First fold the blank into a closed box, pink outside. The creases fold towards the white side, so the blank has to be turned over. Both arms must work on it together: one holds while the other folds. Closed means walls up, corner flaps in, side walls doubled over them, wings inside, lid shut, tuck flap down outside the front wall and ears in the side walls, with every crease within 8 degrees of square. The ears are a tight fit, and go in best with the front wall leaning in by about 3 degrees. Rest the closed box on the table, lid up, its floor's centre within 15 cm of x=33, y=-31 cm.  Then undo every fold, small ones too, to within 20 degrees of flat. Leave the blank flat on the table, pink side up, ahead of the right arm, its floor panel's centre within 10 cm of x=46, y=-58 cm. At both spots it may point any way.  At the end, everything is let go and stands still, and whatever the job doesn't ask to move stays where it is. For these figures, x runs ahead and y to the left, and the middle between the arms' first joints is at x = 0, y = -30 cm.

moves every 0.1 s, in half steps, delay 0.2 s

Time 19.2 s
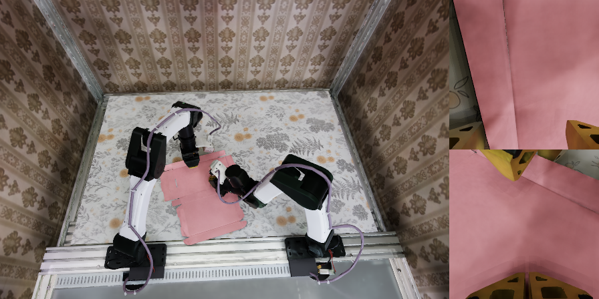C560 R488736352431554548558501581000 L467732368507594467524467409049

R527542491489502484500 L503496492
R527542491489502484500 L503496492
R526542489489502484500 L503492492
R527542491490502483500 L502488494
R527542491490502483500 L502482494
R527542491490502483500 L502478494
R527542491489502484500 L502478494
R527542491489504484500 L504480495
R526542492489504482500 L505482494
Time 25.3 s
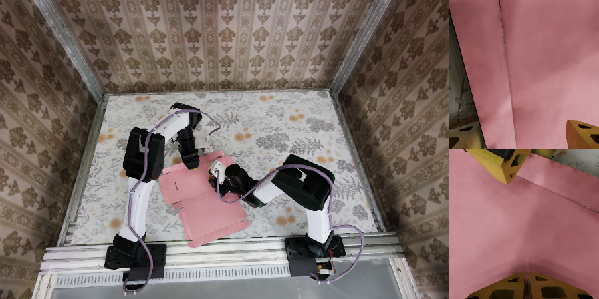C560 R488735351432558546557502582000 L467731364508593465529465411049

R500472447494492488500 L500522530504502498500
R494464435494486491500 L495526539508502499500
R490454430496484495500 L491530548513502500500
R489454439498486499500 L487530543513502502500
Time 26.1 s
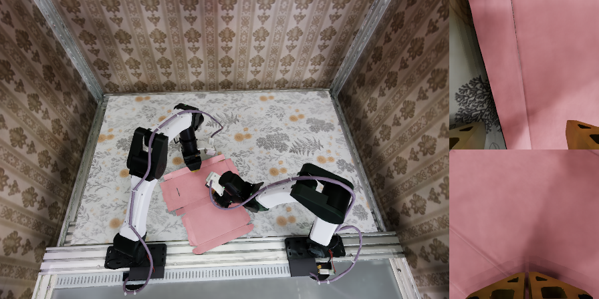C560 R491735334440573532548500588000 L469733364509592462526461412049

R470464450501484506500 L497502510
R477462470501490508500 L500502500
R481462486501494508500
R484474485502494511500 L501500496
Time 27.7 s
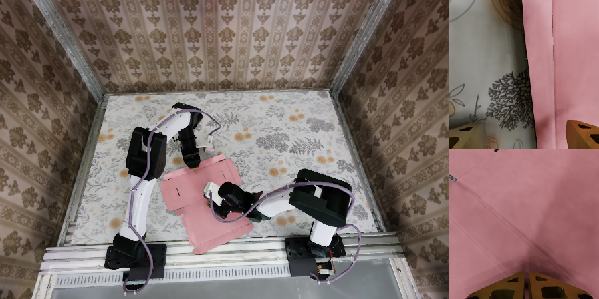C560 R488736327434568530541500591000 L468734367509594466527465410049

R511528473493494490500
R511528473493494490500
R509528474493494490500
R509528474493494490500
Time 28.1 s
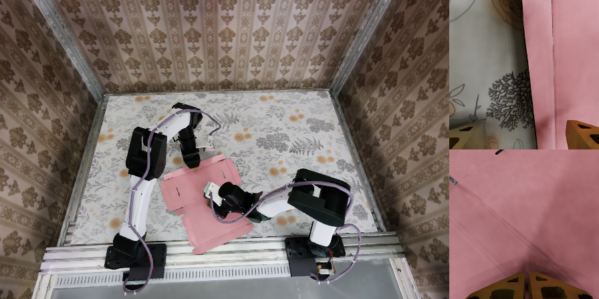C560 R487736327433567531541500591000 L468734367509594466527465410049

R511528473493494490500
R511528473493494490500
R509528474493494490500 L505498486500494500500
R509528474493494490500 L512498474500488500500
R511528473493494490500 L517498468500484500500
R511528473493494490500 L524500468501482498500
R509528474493494490500 L528500479502486497500
R509528474493494490500 L528500486502490497500
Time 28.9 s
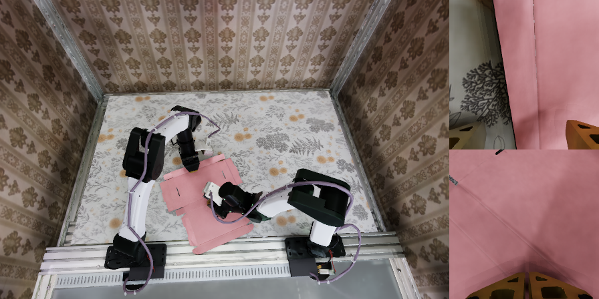C560 R487736327433567531541500591000 L467734363509593465531464412048

R511528473493494490500 L528500493504494495500
R511528473493494490500 L526500492504496495500
R509528474493494490500 L525494494504496495500
R509528474493494490500 L522490497504498495500
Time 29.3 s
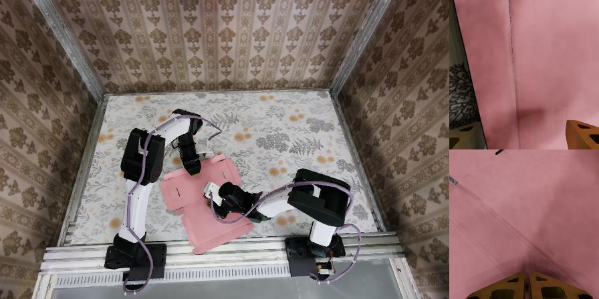C560 R487736327433567531541500591000 L469734359510593465535464413048

R511528473493494490500 L521484498504498495500
R511528473493494490500 L521480496502500494500
R509528474493494490500 L521472496502500494500
R509528474493494490500 L522466494502500494500
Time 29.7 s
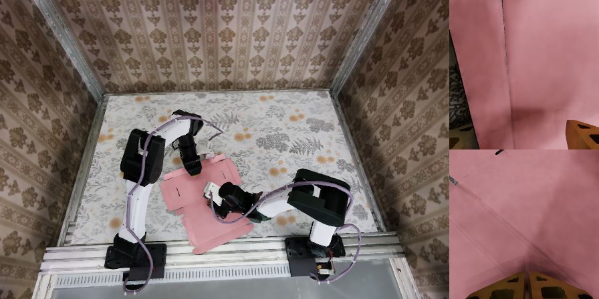C560 R487736327433567531541500591000 L469734359510593466536464414048

R511528473493494490500 L523458492502500494500
R511528473493494490500 L523450492502500494500
R511528473493494490500 L523444490502500494500
R511528473493494490500 L524438488502500494500
R511528473493494490500 L525434487502500494500
R511528473493494490500 L525432484
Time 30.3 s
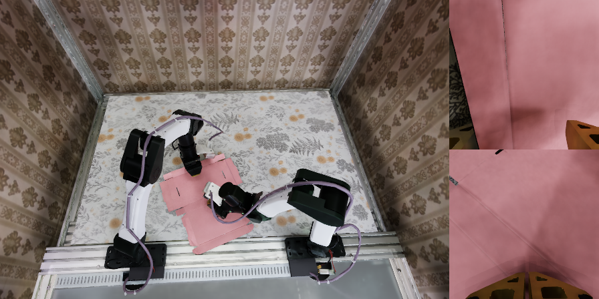C560 R487736327433567531541500591000 L469732359510594466536465414048

R509528474493494490500 L524440485
R509528474493494490500 L522448487
R509528474493494490500 L521454488
R511528473493494490500 L520458490
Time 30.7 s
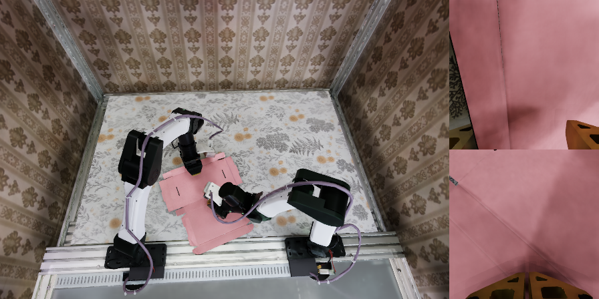C560 R487736327432567531541500591000 L470729358510594467536466413048

R511528473493494490500 L519462492
R511528473493494490500 L514474495
R511528473491494488500 L504490501
R511528473493494490500 L498500506
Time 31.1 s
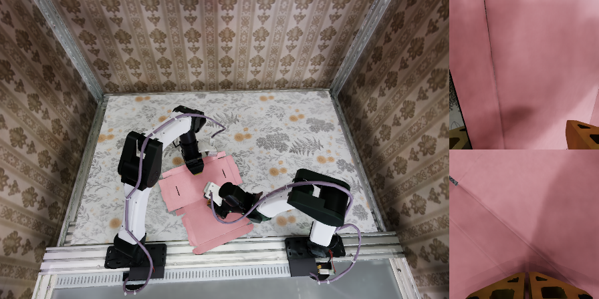C560 R487736327432567531541500591000 L473724356511593466535464413048

R511528473491494488500 L496504509
R511528473491494488500 L496504509
R511528473491494488500 L496504509
R511528473491494488500 L497504508
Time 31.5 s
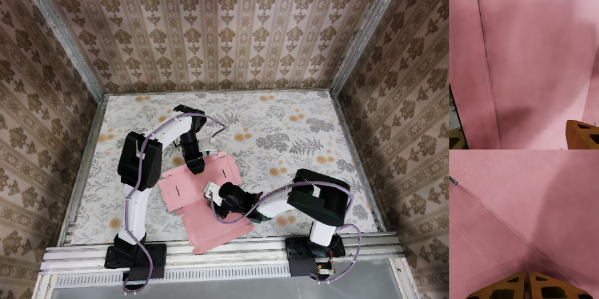C560 R487736327432567531541500591000 L473724356512593465535464414048

R511528473491494488500 L500504507
R511528473493494490500 L500504507
R509528474493494490500 L501504506
R511528473491494488500 L501504506
R511528473491494488500 L501504506
R511528473491494488500 L501504506
R511528473491494488500 L501504506
R511528473491494488500 L501502506
R511528473491494488500 L499502504
R511528473491494488500
R511528473491494488500
R511528473491494488500 L501488496
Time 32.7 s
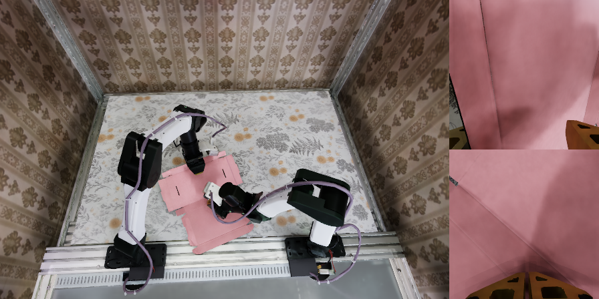C560 R487736327432567531541500591000 L473724356512593466535464413048

R511528473491494488500 L502472491
R511528473491494488500 L504460485
R511528473491494488500 L506450479
R511528473491494488500 L506440469
R511528473491494488500 L506438462
R511528473491494488500 L506444459495502504500
R511528473491494488500 L503452462495500504500
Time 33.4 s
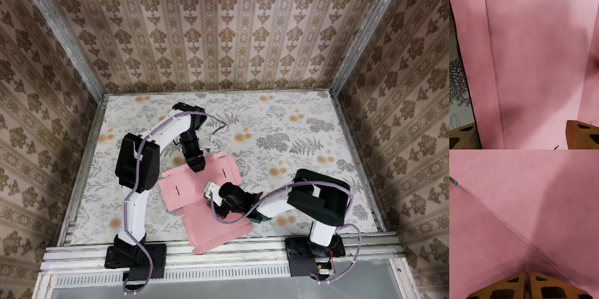C560 R487736327432567531541500591000 L474718356513594469535466413048

R512528474492494487500 L503460462493500502500
R512528477492496487500 L502464464492500504500
R514528478492496487500 L501470468493500502500
R514528478492496487500 L501476473493500502500
